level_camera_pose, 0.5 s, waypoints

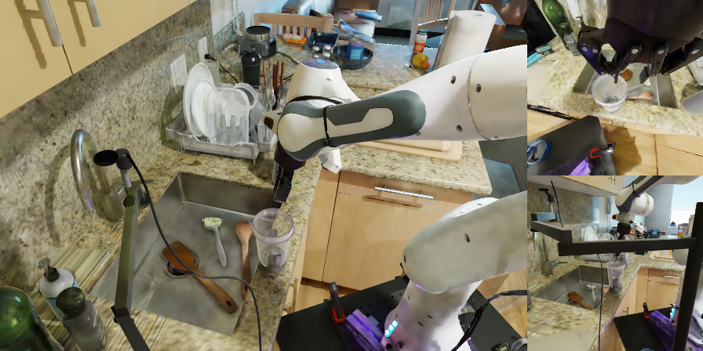R 34 605 666, -21 98 0, 9 2 100, 50. Camera 961, 0 63 78, 100 0 0
R509651416479598500509502600050

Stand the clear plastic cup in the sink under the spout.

R508667417479598502510500599050
